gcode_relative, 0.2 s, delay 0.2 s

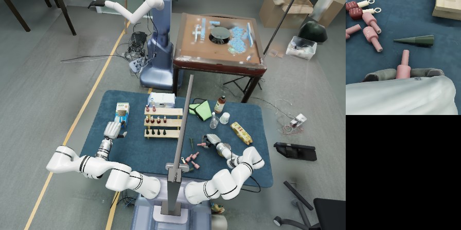R 402 -208 24, -19 62 -76, 96 30 0, 24, tips -3 100 120, -12 125 142, -19 82 91, -37 86 78, -52 84 64. L 324 332 303, 47 -40 -79, 88 24 40, 26, tips -30 93 117, -27 116 153, -7 83 92, 3 93 75, 22 92 73. Camera -185 -1 1327, 54 4 -84, 10 -99 2

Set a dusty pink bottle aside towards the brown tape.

T1 G91 G1 X0.0 Y0.0 Z0.0 A0.0 B0.0 C0.0 S0.0
T2 G91 G1 X0.0 Y0.0 Z0.0 A0.0 B0.0 C0.0 S31.3
